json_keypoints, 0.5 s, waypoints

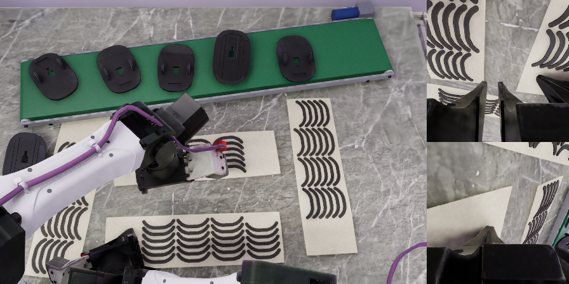R 159 151 14, 62 34 -71, 70 18 70, 0. L 254 102 79, 7 -7 -100, -98 -19 -5, 14. Camera 2 -5 863, 39 -1 -92, 3 -100 2
{"right": {"points": [84.8, 110.0, 99.1, 152.2, 149.3, 7.4, 166.1, 152.8, 21.3]}, "left": {"points": [246.2, 110.1, 198.2, 237.4, 99.0, 77.8, 270.7, 105.6, 79.5]}}

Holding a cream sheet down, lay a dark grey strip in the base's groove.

{"right": {"points": [87.7, 107.2, 94.0, 152.1, 145.2, -0.3, 166.5, 149.0, 13.1]}, "left": {"points": [209.2, 85.1, 182.6, 191.7, 85.9, 62.7, 225.2, 88.4, 62.6]}}
